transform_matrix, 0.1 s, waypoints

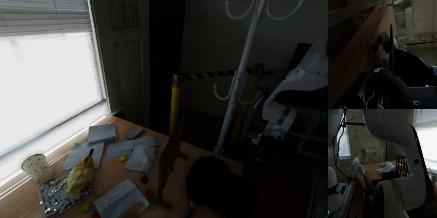R 308 5 92, -3 97 -25, 16 25 95, 49. Camera 288 590 642, 59 -61 -53, -71 -70 3
matrix: -0.986 0.165 -0.032 0.308 0.010 0.248 0.969 0.005 0.168 0.955 -0.247 0.092; gripper: 0.049

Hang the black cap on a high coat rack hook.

matrix: -0.989 0.149 -0.020 0.314 0.009 0.194 0.981 0.017 0.150 0.970 -0.193 0.084
